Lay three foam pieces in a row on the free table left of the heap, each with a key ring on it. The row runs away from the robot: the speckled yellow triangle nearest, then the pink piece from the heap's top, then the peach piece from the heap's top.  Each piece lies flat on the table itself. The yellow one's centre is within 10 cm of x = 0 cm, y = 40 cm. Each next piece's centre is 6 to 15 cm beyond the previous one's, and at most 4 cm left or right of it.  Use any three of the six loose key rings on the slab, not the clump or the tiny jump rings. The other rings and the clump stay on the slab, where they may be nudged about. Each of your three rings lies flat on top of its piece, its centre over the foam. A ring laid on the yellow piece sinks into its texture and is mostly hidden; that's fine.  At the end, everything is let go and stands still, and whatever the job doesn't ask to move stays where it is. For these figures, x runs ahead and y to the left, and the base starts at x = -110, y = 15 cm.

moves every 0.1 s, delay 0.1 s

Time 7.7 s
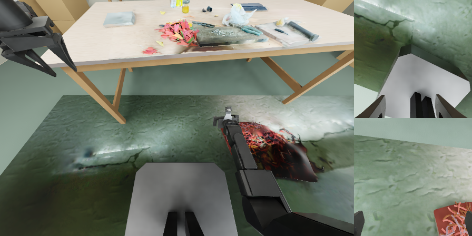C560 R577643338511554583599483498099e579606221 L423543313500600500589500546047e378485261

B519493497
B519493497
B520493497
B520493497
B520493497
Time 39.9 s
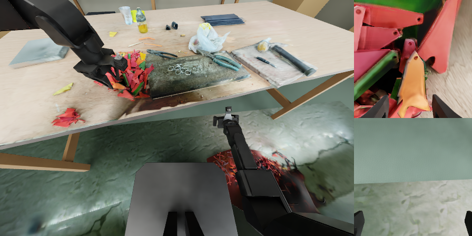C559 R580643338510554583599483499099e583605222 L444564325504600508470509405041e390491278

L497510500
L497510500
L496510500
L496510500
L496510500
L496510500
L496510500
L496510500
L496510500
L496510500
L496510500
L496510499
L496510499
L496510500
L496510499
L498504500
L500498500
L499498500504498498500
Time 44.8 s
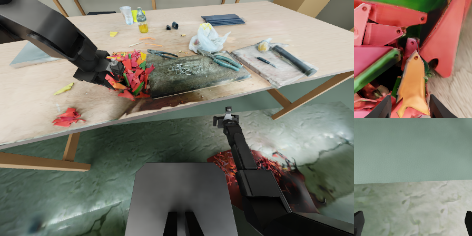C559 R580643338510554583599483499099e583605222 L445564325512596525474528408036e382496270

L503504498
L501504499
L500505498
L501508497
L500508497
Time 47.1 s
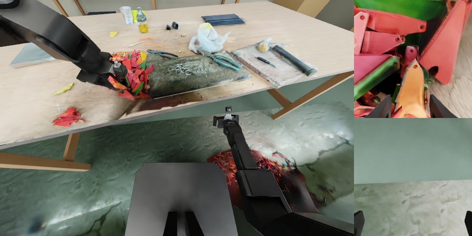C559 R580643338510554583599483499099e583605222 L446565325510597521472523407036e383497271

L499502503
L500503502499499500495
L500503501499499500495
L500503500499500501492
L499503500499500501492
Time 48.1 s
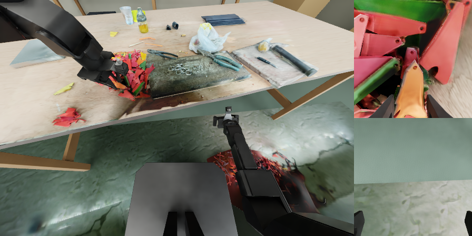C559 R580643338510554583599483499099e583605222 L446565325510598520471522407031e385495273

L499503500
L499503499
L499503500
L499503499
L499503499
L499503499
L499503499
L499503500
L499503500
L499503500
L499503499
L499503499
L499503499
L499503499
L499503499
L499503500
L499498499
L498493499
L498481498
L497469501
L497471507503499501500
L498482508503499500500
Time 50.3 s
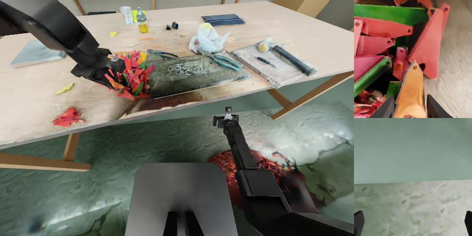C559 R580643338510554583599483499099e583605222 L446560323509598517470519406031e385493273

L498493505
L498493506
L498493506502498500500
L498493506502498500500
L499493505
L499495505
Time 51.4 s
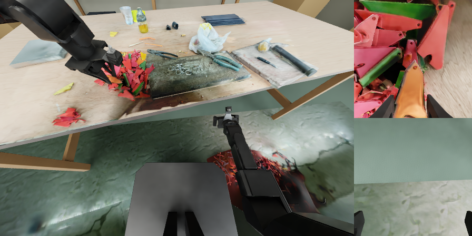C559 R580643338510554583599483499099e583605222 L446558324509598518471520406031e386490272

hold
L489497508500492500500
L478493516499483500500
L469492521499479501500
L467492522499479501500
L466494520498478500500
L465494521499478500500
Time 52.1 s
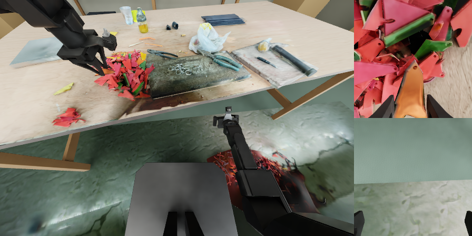C559 R580643338510554583599483499099e583605222 L437554332504599517497517401031e386488271

L465495520499478501500
L466496519498478501500
L466498520499478500500
L467499521499479500500
L467500521498480500500
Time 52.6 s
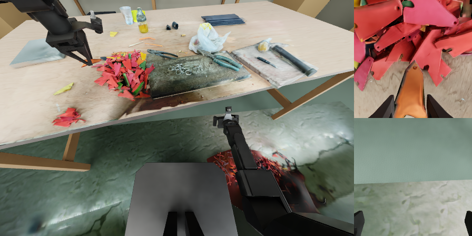C559 R580643338510554583599483499099e583605222 L421551342497599514537514408031e387487271

L467502523498481500500
L477504516499487500500
L476509515498486500500
L473513516497484500500
L476512514497487501500
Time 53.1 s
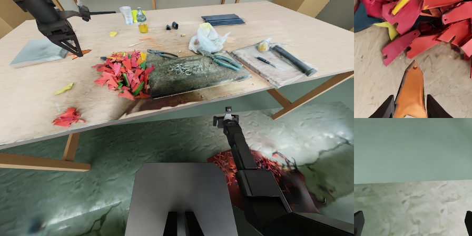C559 R580643338510554583599483499099e583605222 L409550352494599512560513421031e389487275

L476512513497487500500
L473513517497484499500
L476514514497487500500
L474514514498486501500
L472514516498483500500
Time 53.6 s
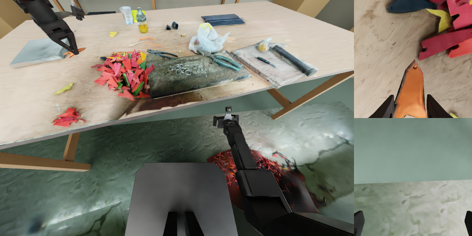C559 R580643338510554583599483499099e583605222 L399552359493599509575511435031e393489281

L476514513497486500500
L476518512497487500500
L475521514498484500500
L480532510498488501500
L489539504499496500500
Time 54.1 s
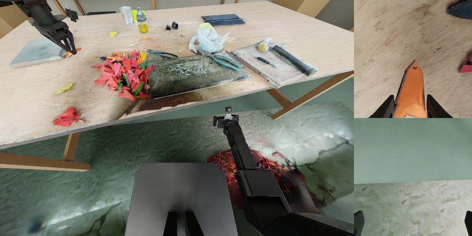C559 R580643338510554583599483499099e583605222 L388559368492600504589509456031e399494289

L494531499
L495522497
L499512499
L501511499
L500511498498500501514e497509500
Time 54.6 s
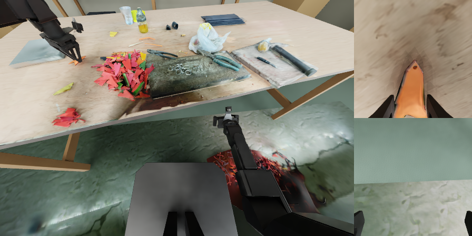C559 R580643338510554583599483499099e583605222 L387566368493600505590508456031e401499292

L500510497498500501512e497509500
L503508499500500498508
L501506498
L500506498
L500506497
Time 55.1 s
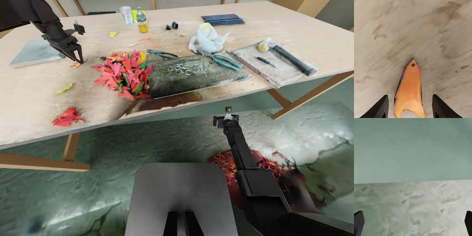C559 R580643338510554583599483499099e583605222 L387567368491600503589510456041e401500292

L500500497
L500492498
L499476498
L499461500
L499466503
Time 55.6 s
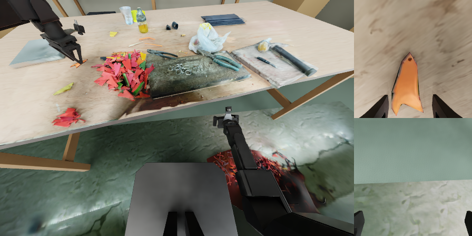C559 R580643338510554583599483499099e583605222 L387562366491600500589508456041e400499292

L499483503503499499500
L498498499
L497500498
L497500498
L498500498
L497500498
L498500499
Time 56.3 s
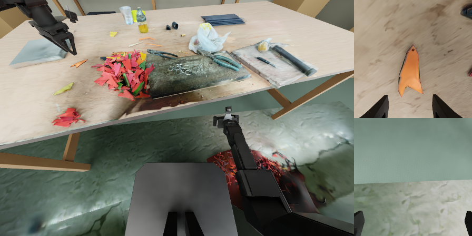C559 R580643338510554583599483499099e583605222 L387557367492600503590509456041e400496290

hold
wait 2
L513495494503497496500
L526489488506494492500
L533485484506498491500
L537484486507498492500
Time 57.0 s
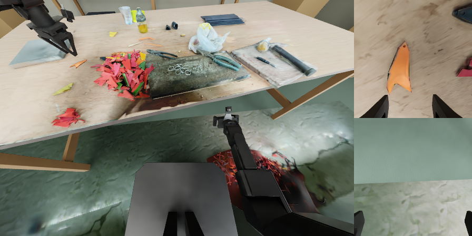C559 R580643338510554583599483499099e583605222 L391555363499600508594504467041e393494283

L541487486508497492500
L538489484507498492500
L537490483507498492500
L538492483508496492500
L537492483508498493500
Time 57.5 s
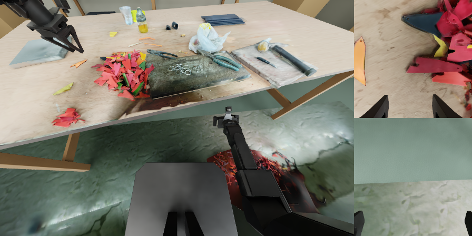C559 R580643338510554583599483499099e583605222 L407551357511597521598494479041e385492271

L537494482508498494500
L539496483509496493500
L537497482508497494500
L537499481507499495500
L538501481506499496500
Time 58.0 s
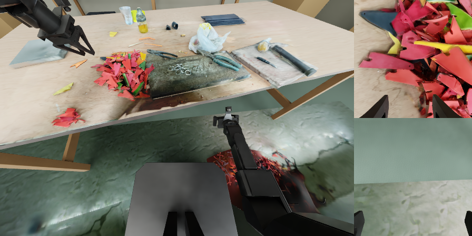C559 R580643338510554583599483499099e583605222 L422550351518591536598485488041e380493264

L536503480505500497500
L525503486503502498500
L520506488
L515508490
L519507489
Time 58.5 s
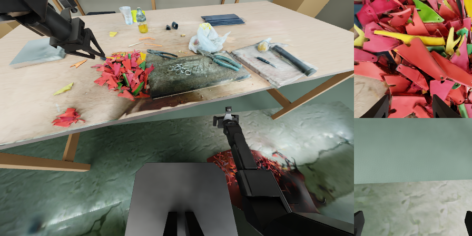C559 R580643338510554583599483499099e583605222 L432550346520589542598482490041e379494263

L518506491
L517505493
L516505494
L516504495
L514504496
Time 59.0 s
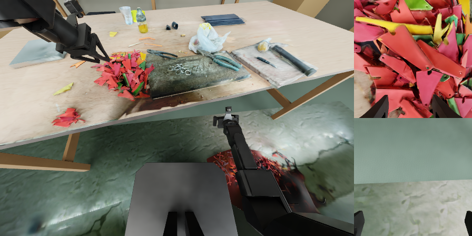C559 R580643338510554583599483499099e583605222 L436552342520589542598482490041e380494264

L514505496
L514505495e502507508
L512504496e502506507
L510503498
L507502500
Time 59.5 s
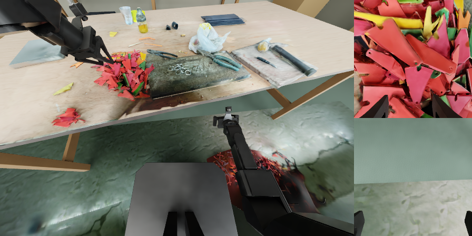C559 R580643338510554583599483499099e583605222 L439553341521589541598481490041e380496265

L506501500
L506501500
L506501500
L505501499
L503501499
hold
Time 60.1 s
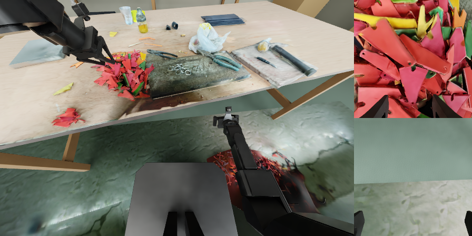C559 R580643338510554583599483499099e583605222 L441553341521589541598482488041e380496266

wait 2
L502508501
L503513503
L504516502
L502511502
L500508503
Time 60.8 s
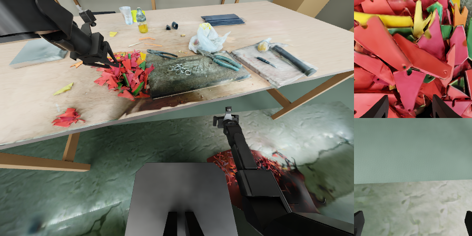C559 R580643338510554583599483499099e583605222 L442556341522589541598482487041e381497268

L499508504
L499509504
L498507504
L497506505
L497506506
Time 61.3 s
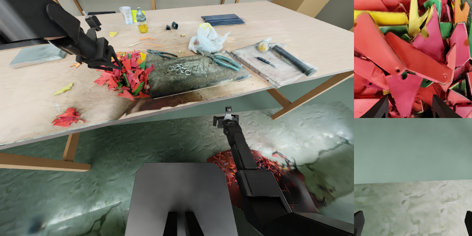C559 R580643338510554583599483499099e583605222 L444559342522588541597482487041e382498270

L497505505
L496504505
L495502504
L495502504
L495502503
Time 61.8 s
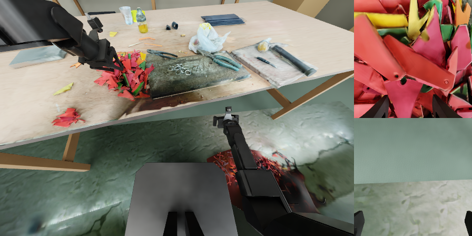C559 R580643338510554583599483499099e583605222 L444560342522589541597482487041e382499270

L495502503e499505500
L497502502
L498502501
L498501501
L498501501
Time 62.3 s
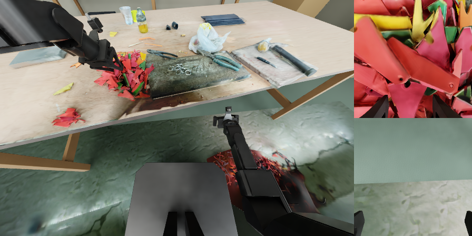C559 R580643338510554583599483499099e583605222 L444561343522589541598482487041e382499271

L498501501
L498501500
L498501500
L498501500
L498501500
L499501500
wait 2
L499501500500499500495
L499501500500499500495
L499501500500500500492
L500501500499500500492
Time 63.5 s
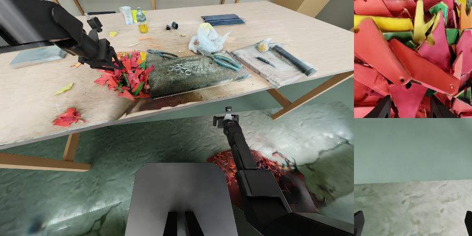C559 R580643338510554583599483499099e583605222 L444560343521588541598482488036e382500271

L500501500499500500492
L499500500500500500492
L499500500500500500492
L499500500500500500495
L499500500500500500495
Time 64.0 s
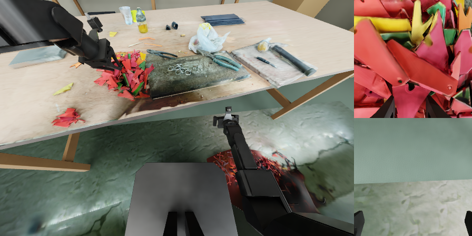C559 R580643338510554583599483499099e583605222 L444560343522588541598482487029e382499270

L499495499500500500506
L498491498
L497479496
L497468494
L500471497503501500500
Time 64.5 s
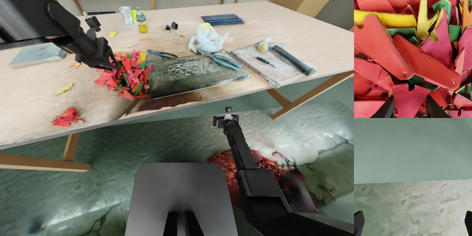C559 R580643338510554583599483499099e583605222 L441557342520590539598482490029e382499270

L504484498503502500500
L507494496502503499500
L507494496502503499500
L507495496
L507495496
L506495497
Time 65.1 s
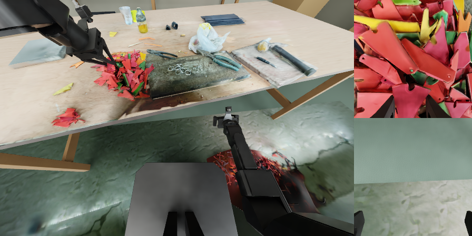C559 R580643338510554583599483499099e583605222 L441554342520589540598483490029e381497268

L504495498
L502495500
L501497500
hold
hold
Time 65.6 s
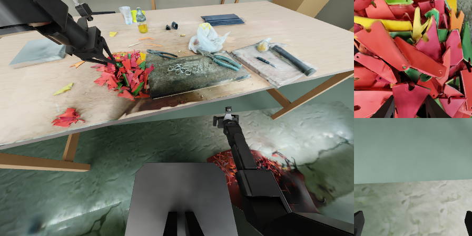C559 R580643338510554583599483499099e583605222 L442553341521589541598482488029e381496267

hold
L485498501496505503500
L470496502493510505500
L458496510495504506500
L453502510493503506500
L456503507492508506500
L458501510494504506500
